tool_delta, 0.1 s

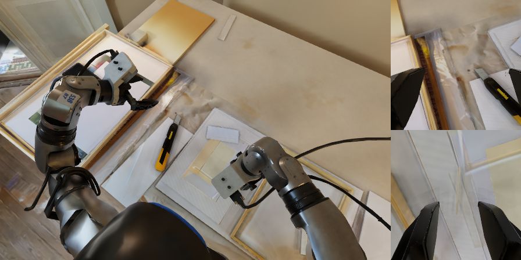R 105 557 111, -17 98 -12, -58 0 82, 37. L -124 450 316, 67 60 44, 55 -1 -83, 82. Camera 606, 0 91 42, 100 0 0

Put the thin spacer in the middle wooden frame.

R501501501501501500502 L500500500
